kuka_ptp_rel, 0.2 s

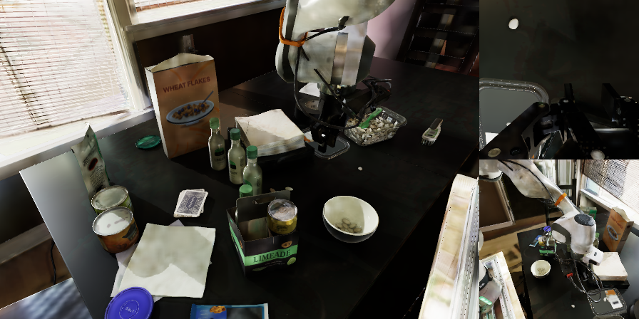R joints 55 52 -66 -139 76 135 -54, 425 -165 94, 1 -4 -100, 25 97 -4, 35. Camera 198 498 541, 51 -63 -59, -79 -61 -4

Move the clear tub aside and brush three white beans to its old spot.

PTP_REL {A1 -3.30, A2 0.19, A3 -0.46, A4 -0.07, A5 0.20, A6 -0.66, A7 1.47}
GRIP(35.3)
